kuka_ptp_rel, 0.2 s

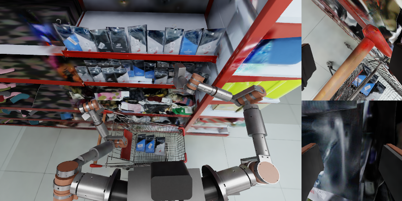R joints 0 69 21 -87 31 82 -22, 675 -139 792, 89 11 -44, 44 -3 90, 54. L joints -123 -106 73 -120 30 127 -20, 472 457 530, 30 3 -95, 60 -78 17, 72. Camera 25 55 1538, 48 -2 -88, -4 -100 0

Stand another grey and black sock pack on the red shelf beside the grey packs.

R: PTP_REL {A1 -0.10, A2 0.15, A3 -0.29, A4 -0.32, A5 -1.41, A6 0.15, A7 1.06}
R: GRIP(53.9)
